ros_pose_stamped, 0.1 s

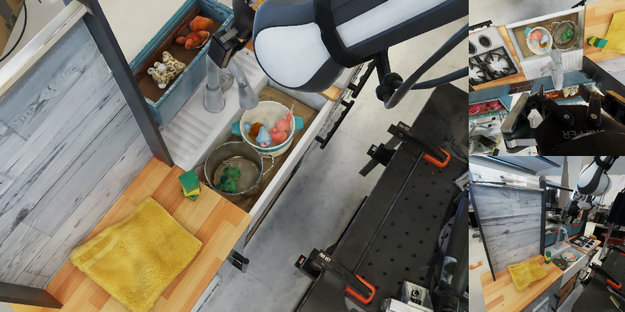R 643 -36 371, 25 1 -97, 14 99 5, 77. Camera 401 295 948, 22 -28 -93, -79 -61 0
pose: {position: {x: 0.6429, y: -0.0355, z: 0.3708}, orientation: {x: 0.071, y: 0.989, z: 0.015, w: 0.125}}
gripper: {position: 0.0768}

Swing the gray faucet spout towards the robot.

pose: {position: {x: 0.6205, y: -0.0343, z: 0.3820}, orientation: {x: 0.063, y: 0.990, z: 0.009, w: 0.122}}
gripper: {position: 0.0771}
